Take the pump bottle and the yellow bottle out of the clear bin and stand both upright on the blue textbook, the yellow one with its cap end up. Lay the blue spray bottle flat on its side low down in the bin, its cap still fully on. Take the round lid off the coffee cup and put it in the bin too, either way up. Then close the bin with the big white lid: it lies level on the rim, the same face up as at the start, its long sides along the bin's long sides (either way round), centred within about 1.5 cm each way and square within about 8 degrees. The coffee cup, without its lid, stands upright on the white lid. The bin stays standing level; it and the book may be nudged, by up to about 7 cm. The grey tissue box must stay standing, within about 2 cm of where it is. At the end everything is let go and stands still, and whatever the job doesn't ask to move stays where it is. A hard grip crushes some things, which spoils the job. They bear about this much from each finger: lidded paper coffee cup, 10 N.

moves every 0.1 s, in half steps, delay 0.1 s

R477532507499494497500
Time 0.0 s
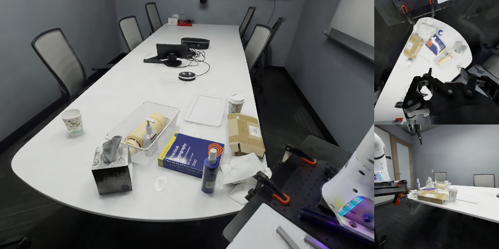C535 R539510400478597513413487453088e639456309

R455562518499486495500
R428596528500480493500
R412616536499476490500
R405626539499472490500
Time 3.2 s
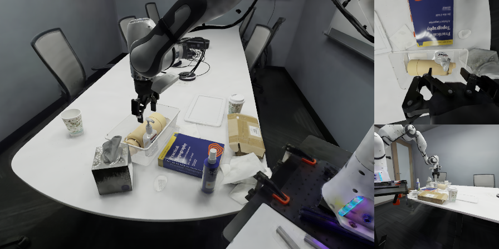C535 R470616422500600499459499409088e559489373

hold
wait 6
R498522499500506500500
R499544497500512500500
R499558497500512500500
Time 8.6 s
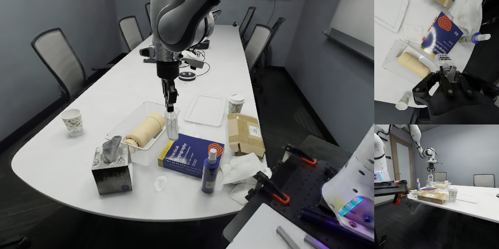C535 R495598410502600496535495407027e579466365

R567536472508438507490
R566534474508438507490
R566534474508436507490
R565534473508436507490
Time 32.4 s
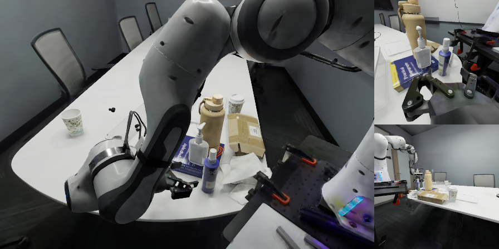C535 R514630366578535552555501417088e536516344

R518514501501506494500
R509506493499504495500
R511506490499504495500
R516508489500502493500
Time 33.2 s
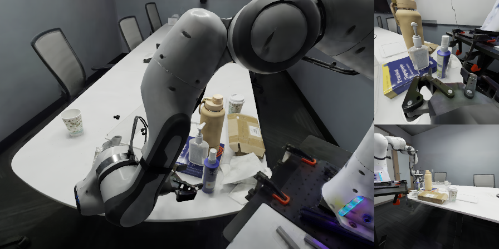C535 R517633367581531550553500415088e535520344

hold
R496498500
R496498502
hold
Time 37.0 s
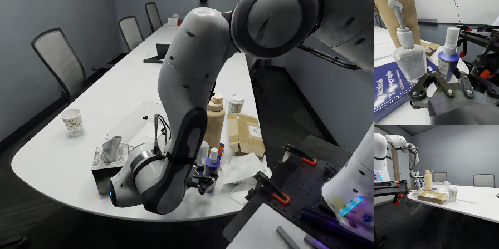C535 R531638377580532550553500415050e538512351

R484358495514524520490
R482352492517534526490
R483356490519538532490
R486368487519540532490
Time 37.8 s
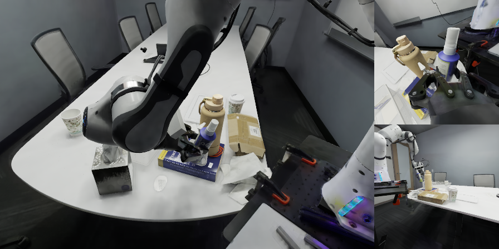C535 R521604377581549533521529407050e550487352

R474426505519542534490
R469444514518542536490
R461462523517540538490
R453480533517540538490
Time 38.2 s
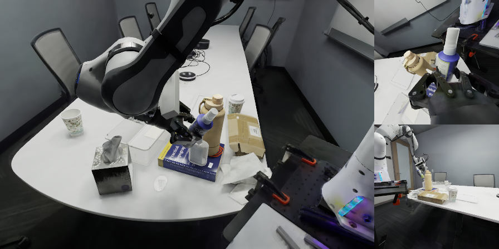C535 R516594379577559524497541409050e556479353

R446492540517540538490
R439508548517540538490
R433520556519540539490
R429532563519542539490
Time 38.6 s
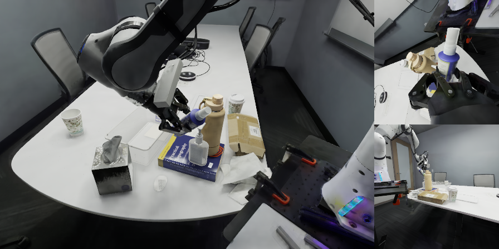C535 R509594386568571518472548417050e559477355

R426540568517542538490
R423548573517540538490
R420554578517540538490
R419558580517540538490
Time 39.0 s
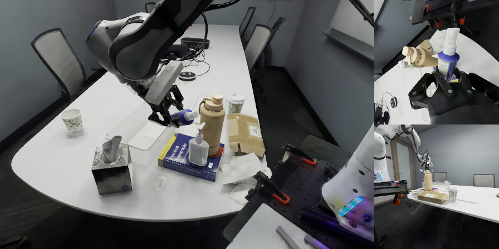C535 R502598396558580514451549428050e559478358

R419560583518540536490
R420558585518540536490
R421556588518540536490
R423554592520538537490
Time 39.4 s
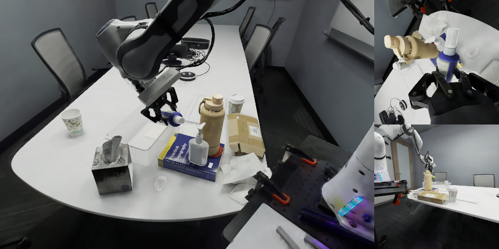C535 R492607409544589513428544447050e557483363

R426552595520538537490
R429552598520538537490
R431550599520538537490
R431550601520538537490
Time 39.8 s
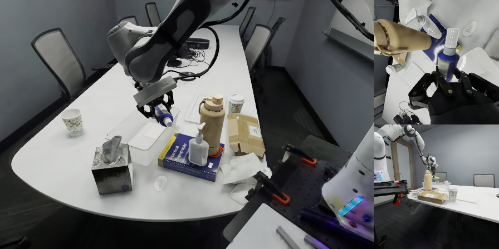C535 R485614423530594516412534466050e556488367

R433548602520538537490
R434548605522536538490
R434548605522536538490
R436558606523536536490
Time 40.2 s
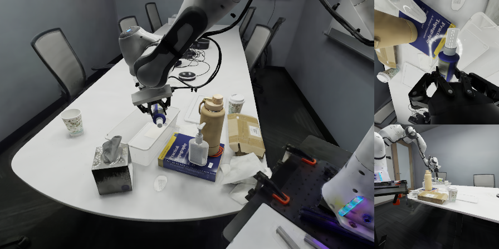C535 R478620437516596522403519487050e554494371

R435568608523536536490
R440592590518528529490
R449612572515520522490
R456626548510510515490
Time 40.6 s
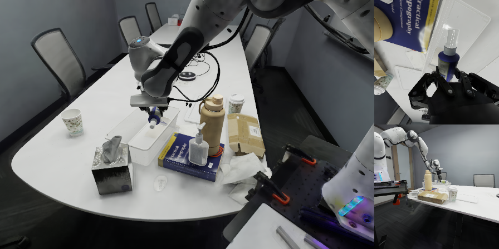C535 R474631448506596528400505505050e551504374

R462630533508504510490
R465608524506500506490
R466584522506498506490
R469560521507498504490
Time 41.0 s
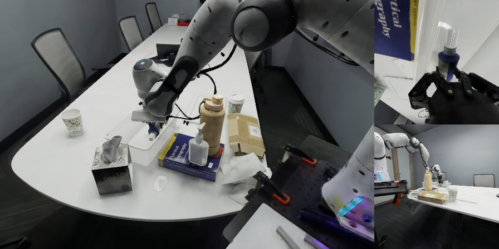C535 R473649450505596528400502508050e548518377

R471546522507496504490
R472534521507496504490
R473526519505496503490
R477522516505496503490
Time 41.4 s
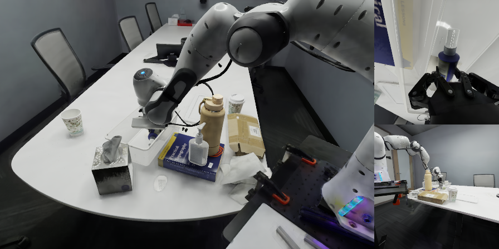C535 R472655450504596529400502508050e548524377

R479518516505496503490
R480516514505496503490
R484514511
R484514511
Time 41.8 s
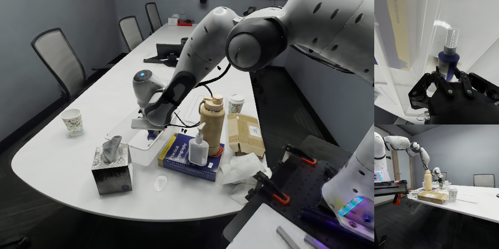C535 R471656451504596529400501508050e548526377

R485514510
R485514510
R485514510
R487514506
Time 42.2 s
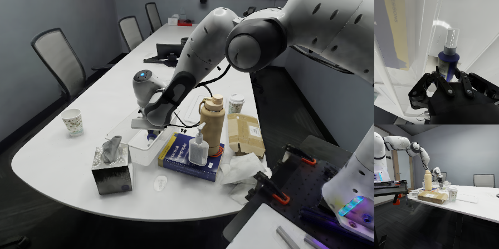C535 R470656452503595530400500508050e547527377

R491514504
R494514499
R498514496
R501514494
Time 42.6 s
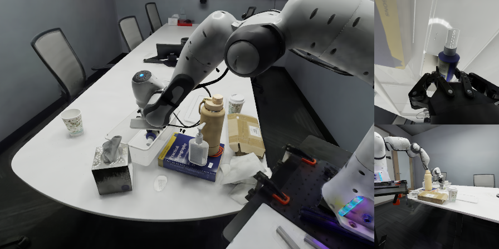C535 R468656453502595532400500507050e547529377

R502512492
R504512493
R504512493
R504512493
R504512493
R504512493
R504512493498500499518
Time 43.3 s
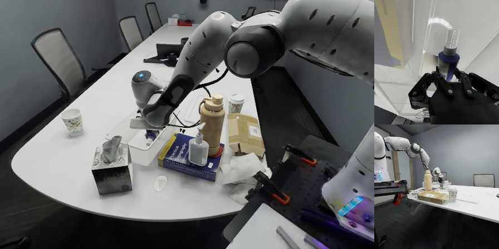C535 R468656453502595532400500507050e547529376

R504512493498500499518
R504512493498500499518
R504510493498500499512
R499496497
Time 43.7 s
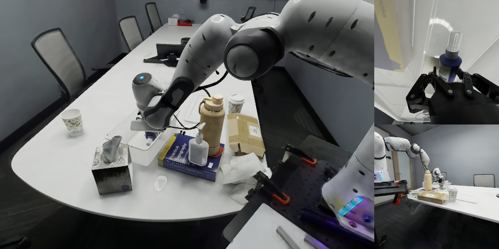C535 R469659452502595531400500507068e547530376

R496484502
R496482502
R502486501
R506490497
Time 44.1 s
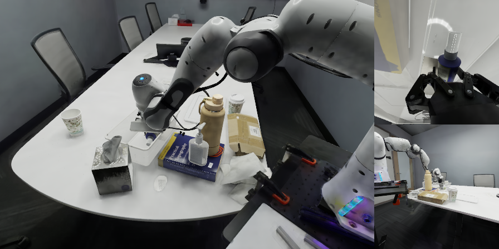C535 R468658453501595532400499507068e547531376

R509492496
R509494496
R511494497
R509462484
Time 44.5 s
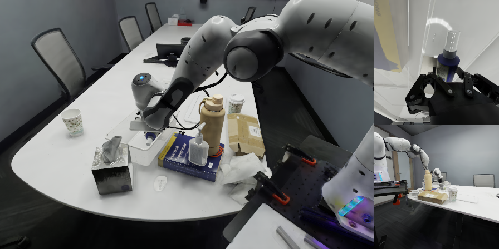C535 R468658453502595532400499507068e547530376

R508430475
R506390471
R508362470
R540358487497504498500
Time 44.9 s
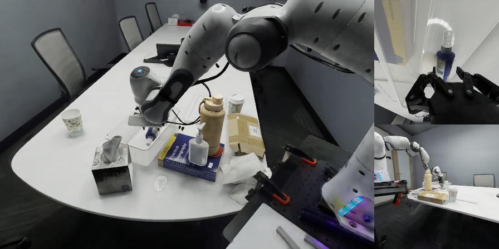C535 R466646452501595532400499507068e547520375

R572364503494510499500
R611390523491516499500
R634414537489520503500
R647434542486522504500
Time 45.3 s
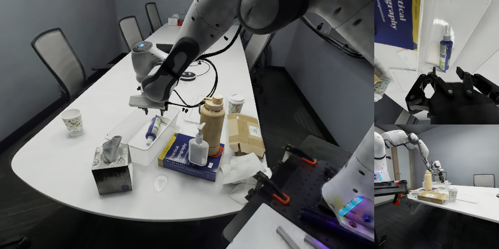C535 R474629454503595530401500512068e551505375

R648444545487524506500
R643454544489524507500
R636460545488524509500
R633474546489524510500
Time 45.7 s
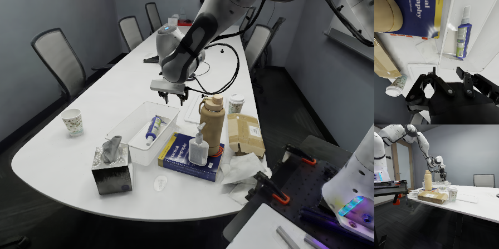C535 R497621463507597523403501525068e561492379

R631484549491522511500
R629496552491522511500
R625504555493522512500
R622508557492522514500
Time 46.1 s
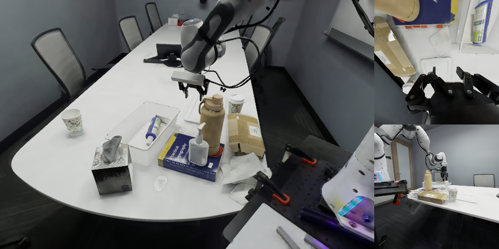C535 R519619472508598516407501538068e570487383

R620510561493524512500
R620510563493524512500
R619510565493524512500
R619506565493524512500
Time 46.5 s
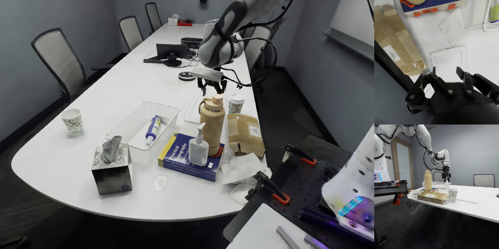C535 R543621481506599510414500551068e580486390

R621500566492524509500
R617476566492524509521
R608452568490524508521
R597446568490524508519
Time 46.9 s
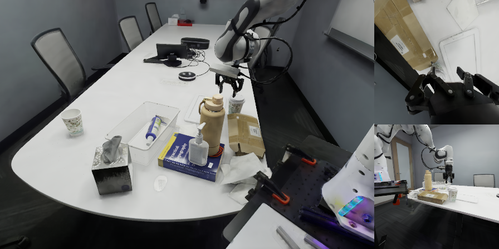C535 R564620489504600504421501561079e589486394

R591450567490524508509
R560500551495518509500
R531552539497512505500
R505562526500506504500
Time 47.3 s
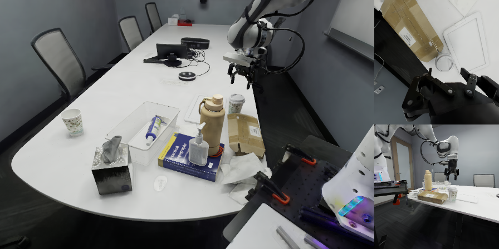C535 R578614495501600500428501569088e595486397

R490556524
R486536531
R488518537506502501500
R492510537508502502500
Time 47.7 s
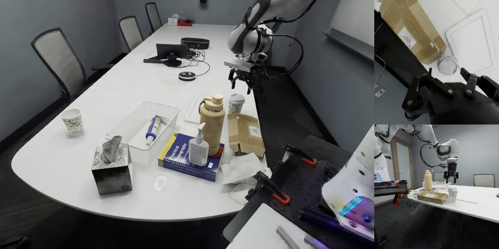C535 R577620494501600497428503569088e595489399

R495510532506502501500
R497510521
R500508512
R500504504
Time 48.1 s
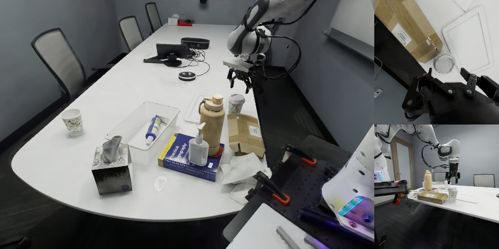C535 R576621498500600500428500570088e595491400

hold
hold
R500496496
R502496497
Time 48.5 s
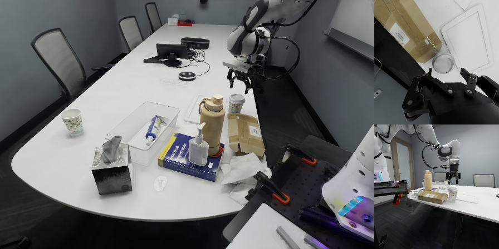C535 R576622498500600500429500570088e595492401

R502496497
R502496497
R502496497
R502496497
R502496497
R500518496
R500540496
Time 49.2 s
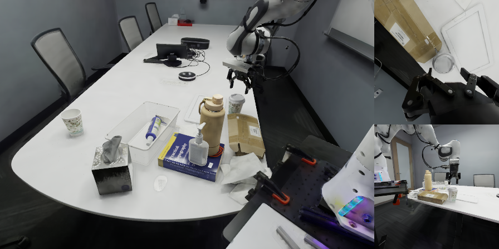C535 R576622498500600500429500570088e595492401

R500556496
R500570496
R500556500
R498538503
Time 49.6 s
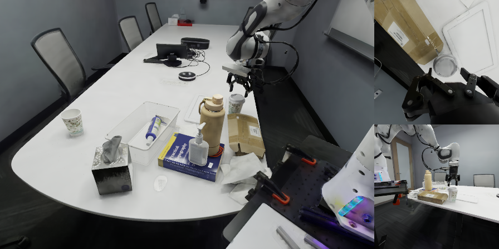C535 R576629497501600500429501570088e595494402

R498518508
R497508510
R497506510501500503460
R499508506501500503460
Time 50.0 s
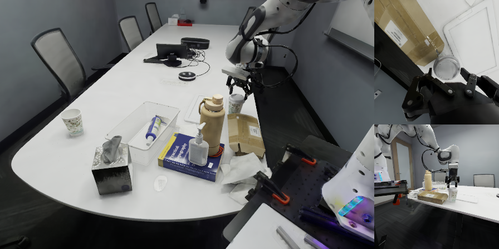C535 R576630497501600500429501570088e594496403

R500508504499500502460
R500510500499500502460
R504516493497500501460
R506520485496500500460
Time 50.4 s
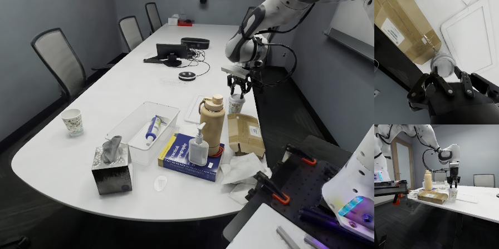C535 R576628500500600502429499570048e594496403

R505524484496500500460
R501526482496500500463
R501528482496500500472
R500530479496498500482
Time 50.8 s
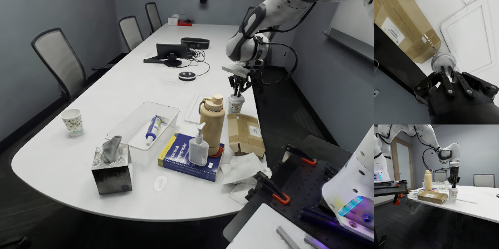C535 R576627500500600502429499570009e595496403

R500530479496498500492
R500530479
R499528481
R499528481
R499528481
R499528481
R499528481
R499528481
R499528481
R499528481
R499528481
R499528481
R499528481
R499528481
R499528481
R499528481
R499528481
R499528481
R499528481
R499528481
R499528481
R499508481
R499488481
R499480481496498500540
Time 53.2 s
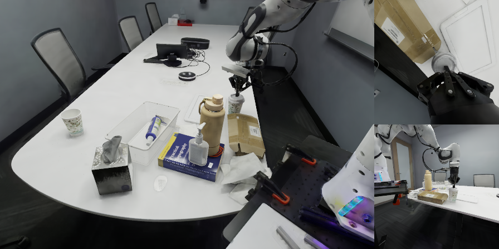C535 R576627500500600502429499570000e595496403

R500470479496498500540
R500468479494498499540
R501466478494498499540
R501470478494498499540
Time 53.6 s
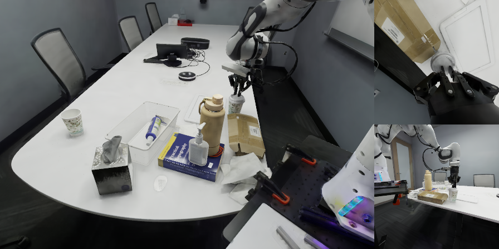C535 R576626501500600503429498570026e595495402

R501474478494498499540
R502480476494498499540
R502482476494498499540
R502482476494498499531
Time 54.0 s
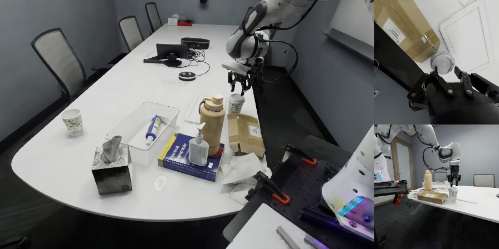C535 R576625501500600503429498570067e595494402

R502482476494498499522
R503484479496498500513
R504488481
R504494486
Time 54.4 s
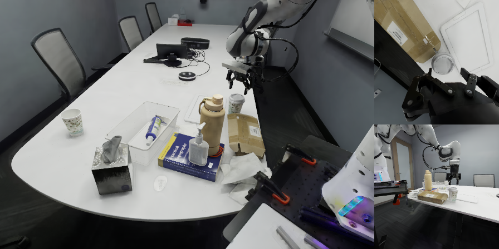C535 R576623499500600501429500570088e595493401

R503498490
R502502497
hold
R502502504
